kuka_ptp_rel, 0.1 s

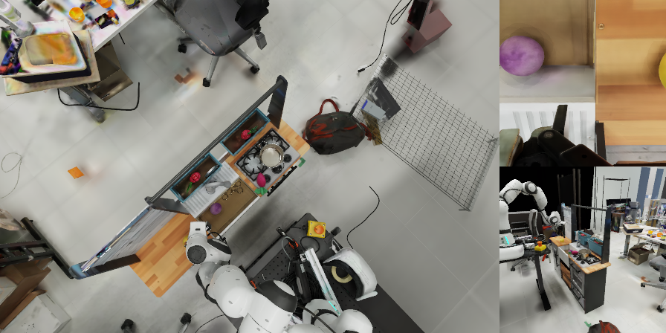R joints 22 48 -6 -111 -7 174 23, 625 186 101, 25 0 -97, -5 100 -1, 86. Camera 509 -46 1499, 14 -12 -98, -66 -75 0

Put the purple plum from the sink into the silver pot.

PTP_REL {A1 -1.58, A2 -0.09, A3 0.35, A4 -0.56, A5 -0.28, A6 0.86, A7 -1.24}
GRIP(86.2)
